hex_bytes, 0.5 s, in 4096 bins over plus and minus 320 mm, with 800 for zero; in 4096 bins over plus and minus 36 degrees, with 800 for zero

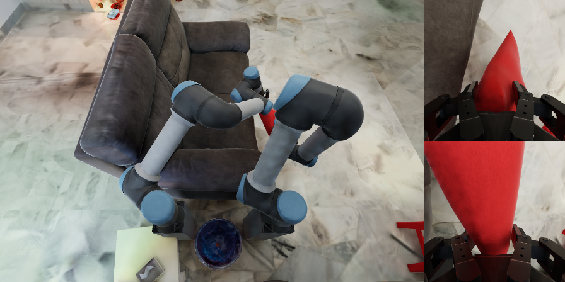R 425 1061 530, 34 94 -3, 94 -34 8, 44. L 307 1021 841, 37 93 6, 89 -37 25, 46. Camera 1612, 0 87 48, 100 0 0

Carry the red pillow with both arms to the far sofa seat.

85484E7886CF89C7DBEDD8478127616B78487C8E81
